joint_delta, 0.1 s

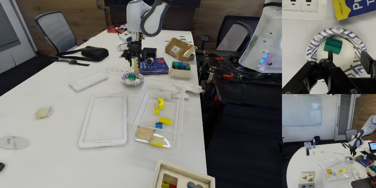R joints 1 46 -3 -108 -7 156 -87, 628 -24 110, 4 -8 -100, -100 -3 -4, 52. Camera 415 783 510, 17 -78 -60, -98 -21 0

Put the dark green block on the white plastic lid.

R482577516563510516486501
